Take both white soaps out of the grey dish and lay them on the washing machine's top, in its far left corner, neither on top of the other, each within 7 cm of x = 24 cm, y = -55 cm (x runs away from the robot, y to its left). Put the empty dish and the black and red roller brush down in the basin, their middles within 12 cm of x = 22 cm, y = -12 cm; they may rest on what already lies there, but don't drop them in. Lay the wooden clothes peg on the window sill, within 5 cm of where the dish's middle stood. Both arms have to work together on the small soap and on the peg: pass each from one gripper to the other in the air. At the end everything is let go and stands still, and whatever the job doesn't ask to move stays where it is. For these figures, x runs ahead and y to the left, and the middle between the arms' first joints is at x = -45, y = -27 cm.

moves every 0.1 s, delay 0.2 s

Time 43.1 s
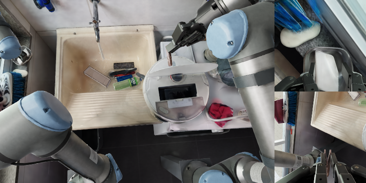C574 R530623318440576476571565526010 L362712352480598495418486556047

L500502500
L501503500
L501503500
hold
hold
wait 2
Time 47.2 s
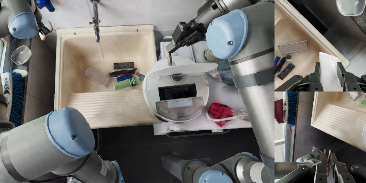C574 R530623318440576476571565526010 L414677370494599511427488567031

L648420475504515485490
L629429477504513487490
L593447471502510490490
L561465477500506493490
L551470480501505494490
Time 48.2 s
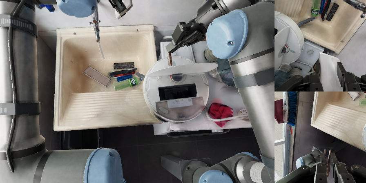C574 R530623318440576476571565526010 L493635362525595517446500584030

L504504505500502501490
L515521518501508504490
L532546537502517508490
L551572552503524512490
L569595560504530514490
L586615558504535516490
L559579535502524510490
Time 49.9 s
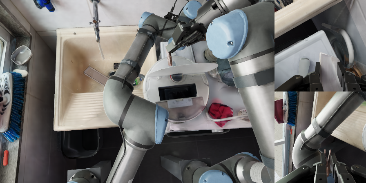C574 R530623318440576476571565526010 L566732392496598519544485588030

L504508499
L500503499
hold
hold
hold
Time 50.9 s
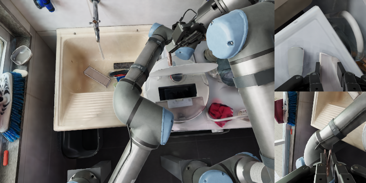C574 R530623318440576476571565526010 L573743390494598520553486584032

hold
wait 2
L494491503500499500500
L477469511501495498500
L450437519503489496500
L423408523504483495500
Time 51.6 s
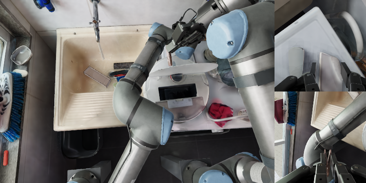C574 R530623318440576476571565526010 L572741390494598520552486584043

L402388519505479494500
L433425510503485496500
L425420502504484495500
L410408492505481494500
L419419492505483495500
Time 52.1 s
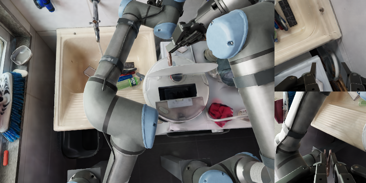C574 R530623318440576476571565526010 L540702398496597525529477593043

L423423483505483495500
L419424473505482495500
L428433475504485496500
L440444471504487496500
L444451468504487496500
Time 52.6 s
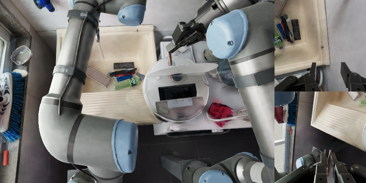C574 R530623318440576476571565526010 L501663390495595532499468595043

L436443461505484496500
L463467474503490498500
L484488489501496499500
L495499498
hold
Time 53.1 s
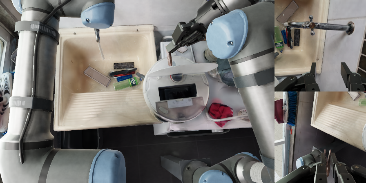C574 R530623318440576476571565526010 L479642377493593537480463591043

hold
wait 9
L488508502500497500500
L453527507500491502500
L404553508499482504500
L360574500498475506500
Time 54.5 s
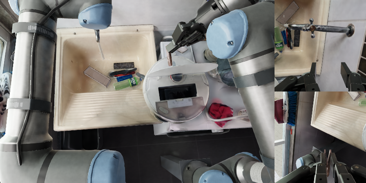C574 R530623318440576476571565526010 L476645377493593537478463590043

L400551496499482504500
L390558481499480504500
L374570462498476505500
L389561463498479504500
L404554453498481504500
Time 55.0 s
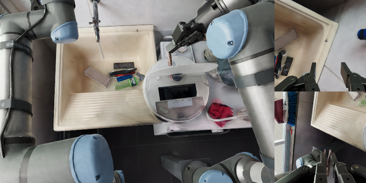C574 R530623318440576476571565526010 L426673375476593529454463580043

L409554442498481504500
L421546448498483504500
L447531458499487503500
L467519471500491502500
L472516475499493501500
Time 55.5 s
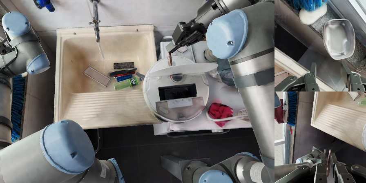C574 R530623318440576476571565526010 L382699352463592516434462565043

L494502494
L500497500
L500498500
L500498500
L500498500
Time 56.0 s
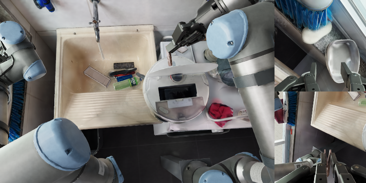C574 R530623318440576476571565526010 L375704346461591513430462561043

L500498500
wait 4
L495511503
L485533507500501500500
L480544507
L487531503
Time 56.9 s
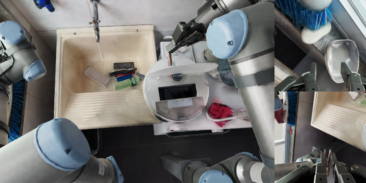C574 R530623318440576476571565526010 L374705346461591513430461560043

L496511500
L500502500
L501502500
L501502500
L500502500
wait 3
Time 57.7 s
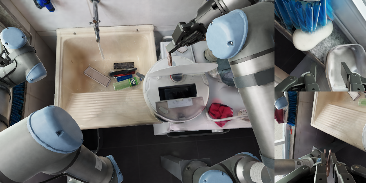C574 R530623318440576476571565526010 L370714348461591513431461561043

L500500500500500501460
L500500500500500501460
L500499500500500500460
L500499500500500500471
L500499500500500500486
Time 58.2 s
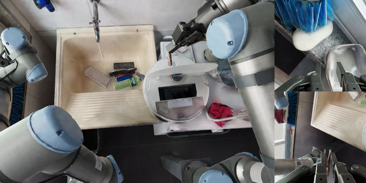C574 R530623318440576476571565526010 L370714348461591513431461561021

hold
hold
hold
L505493499500500501496
L514480497500500504496
L518474496500500505496
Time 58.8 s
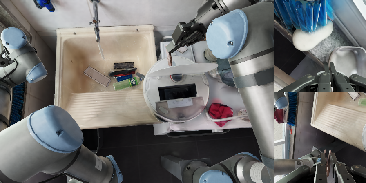C574 R530623318440576476571565526010 L370714348461591513431461561004

L512482497500500503496
L503494499
hold
hold
hold
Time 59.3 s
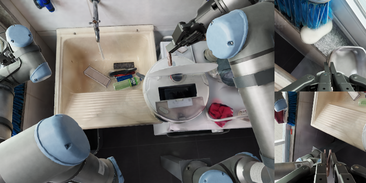C574 R530623318440576476571565526010 L374707347457589513433458561004

L511503501
L544513500499500499496
L587525495498501499496
L620534484496503499496
L634538470496504500496
L632538457496504501496
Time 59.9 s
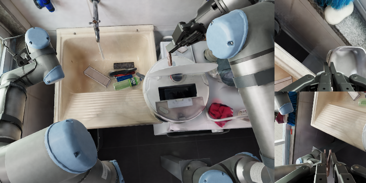C574 R530623318440576476571565526010 L394713346458590512433460563004

L616533449497503502496
L588526452498503503496
L554516465499502502496
L523507484
L505501496
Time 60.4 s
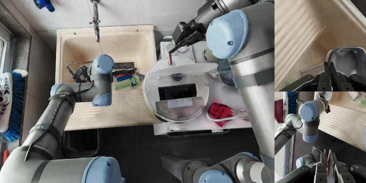C574 R530623318440576476571565526010 L446729327457590509437462568004

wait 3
L500502504
L502507515500497500496
L504517532501493499496
L507529547502488498496
L509541557502486498496
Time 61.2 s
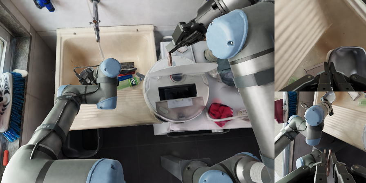C574 R530623318440576476571565526010 L450731328456589509436462567004

L512553563502483498496
L514566565502482498496
L515577564502481498496
L516585558502481499496
L516589549502481499496
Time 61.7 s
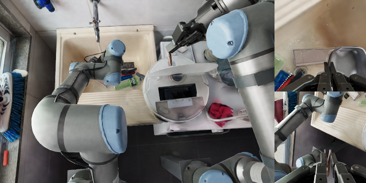C574 R530623318440576476571565526010 L454753355458591502421462547004

L515590538502481500496
L514585528501483500496
L512574519501486500496
L509558512501490500496
L506537506501494500496
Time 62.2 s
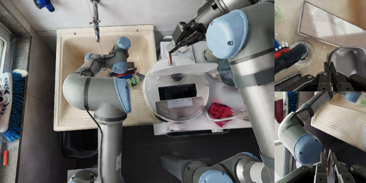C574 R530623318440576476571565526010 L461791375459591493410461521004

L503518501
L502506499
L501502499
L501502499
L500502499
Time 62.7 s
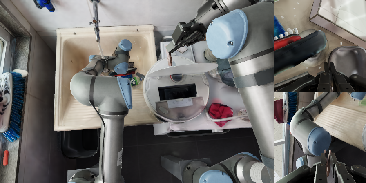C574 R530623318440576476571565526010 L463804377460591491409461514004

L500502499
L500502499
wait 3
L500500500499500500522
L500500500499500500522
L500500500500500500522
L500500500501500500512
hold
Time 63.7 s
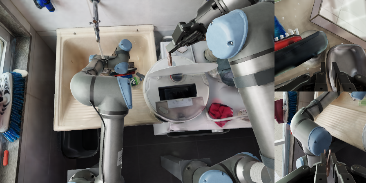C574 R530623318440576476571565526010 L463804377460591490409461515019

L500498501
L500498501
L500498501
L500498501
hold
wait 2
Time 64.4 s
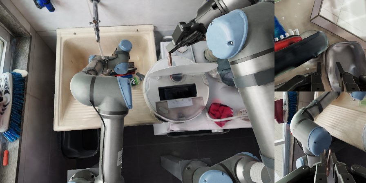C574 R530623318440576476571565526010 L463804377460591491409461514026

hold
L504489497500498499500
L513463489503495494500
L524431476506492488500
L531413465508491484500
L530418461507491485500
L522443469504493489500
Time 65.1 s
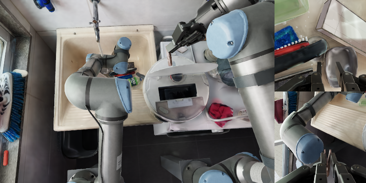C574 R530623318440576476571565526010 L468788372469595493405469506026

L510474484502496495500
L502494495
hold
hold
hold
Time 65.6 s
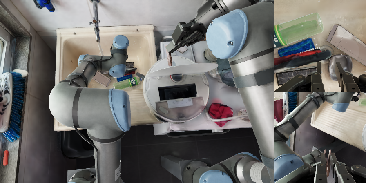C574 R530623318440576476571565526010 L475769362481598496402481498026

hold
L502496500500500499500
L505484502502499497500
L511465504505497493500
L516445505508495490500
L521426504511493486500
L525411501513493484500
L528398496514492481500
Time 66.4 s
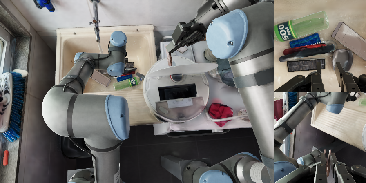C574 R530623318440576476571565526010 L480755363490600502401490492026

L531388489515493480500
L533381480516493478500
L535377470516495477500
L536375461516496476500
L537378451516498476500
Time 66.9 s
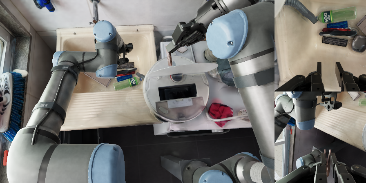C574 R530623318440576476571565526010 L494706359520595526405524483026

L536384443516499477500
L535392436515501478500
L533402433514502479500
L530414431512503481500
L527428434511504484500
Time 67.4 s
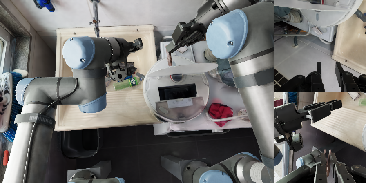C574 R530623318440576476571565526010 L510652334550572548421561492026

L523441439509504487500
L519455448508504489500
L514468460505503492500
L509482475503502495500
L504493490
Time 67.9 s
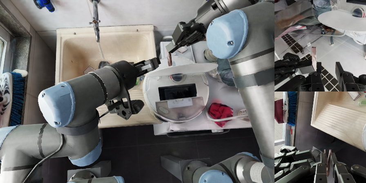C574 R530623318440576476571565526010 L522623306568550554437577507026

L501499498
hold
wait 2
L505503505
L517510514
L530516522
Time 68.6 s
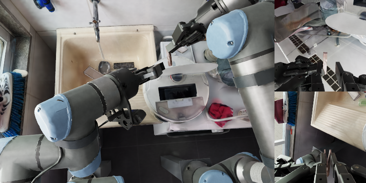C574 R530623318440576476571565526010 L523620302570547554439579509026

L530516519
L517509510
L505502502
hold
hold
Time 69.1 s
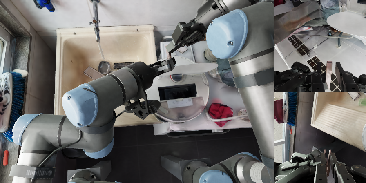C574 R530623318440576476571565526010 L533625309570547554439579509026

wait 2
L500500500500500500474
L500500500500500500474
L500499500500500500475
L500499500500500500489
L500499500500500500492
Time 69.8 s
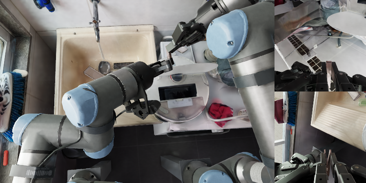C574 R530623318440576476571565526010 L533625309570547554439579509010

L500499500501500500492
L500499500501500500492
hold
hold
R500500500500500500516
R500500500500500500516
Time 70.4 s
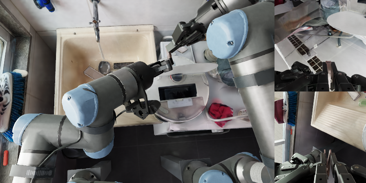C574 R530622318440576476571565527010 L533624309570547554439579509008

R500500500500500500516
R500500500500500500507
hold
hold
R506491503
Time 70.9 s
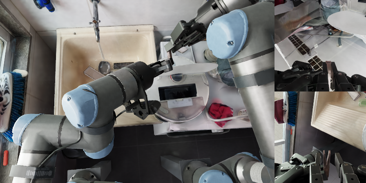C574 R530622318439576476571565527026 L533624309570547554439579510008

R521473510
R534457514
R532461512
R517480505
R505495501
hold
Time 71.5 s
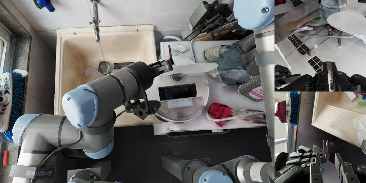C574 R540610322439576476571565527026 L533624309570547554439579510008

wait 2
L494503508497498500492
L478512531491490501492
L452525562483479501492
L422540589475468502492
L392555602469460502492
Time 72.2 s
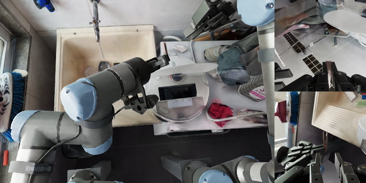C574 R541609322440576476571565527026 L528627315565551556439579499008

L423538567479472502492
L407547563477468502492
L378561563472460503492
L391553555476465502492
L385556539477464503492
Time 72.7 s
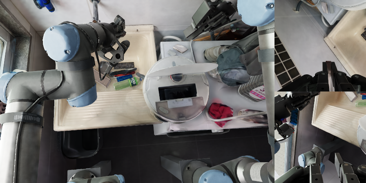C574 R541609322439576476571565527026 L487648351533576556453565440008

L365565528474459505492
L381557524477464504492
L387555507479467505492
L379557495478465506492
L394549495482469506492
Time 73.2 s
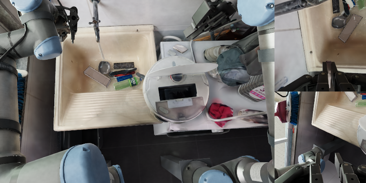C574 R541609322439576476571565527026 L431676367500595531498531405008

L411541487484474506492
L417539482485476506492
L404544477483474507492
L443527483490484505492
L475511492496493502492
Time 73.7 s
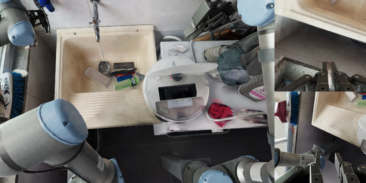C574 R541609322439576476571565527026 L384698361483599498542505409008

L494502498
hold
hold
hold
L489512501498497502492
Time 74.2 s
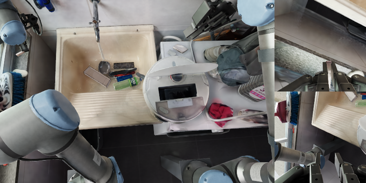C574 R541609322439576476571565527026 L374703358481598490550501414008

L471537502495490507492
L463547501494488509492
L476532500496492506492
L492509500
hold
hold
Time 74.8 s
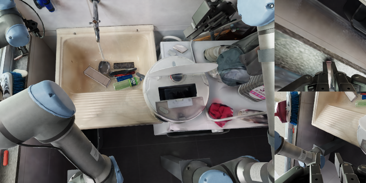C574 R541609322439576476571565527026 L364716358475595482560500420008

hold
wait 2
L500500500500500500521
L500499500500500500521
L500499500500500500521
L500500500500500500513
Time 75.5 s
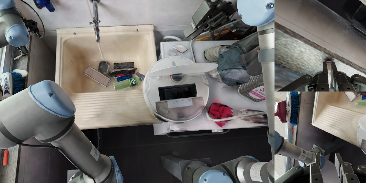C574 R541609322439576476571565527026 L364716358475595481560500420013

hold
hold
hold
L509481502
L525444503
L533428503
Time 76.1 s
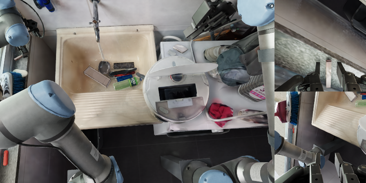C574 R541609322439576476571565527026 L364715358475595481560500420030

L522451501
L507485500
hold
hold
hold
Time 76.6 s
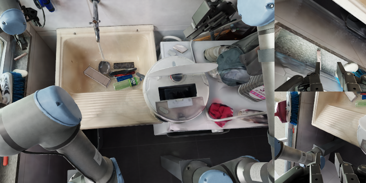C574 R541609322439576476571565527026 L373697359475595481560500420030

hold
hold
hold
hold
hold
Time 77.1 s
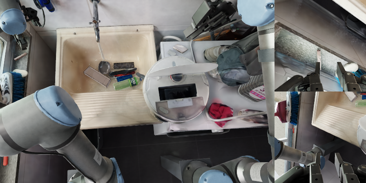C574 R541609322439576476571565527026 L373697359475595481560500420030

hold
hold
hold
hold
hold
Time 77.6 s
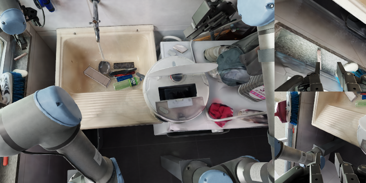C574 R541609322439576476571565527026 L373697359475595481560500420030

done
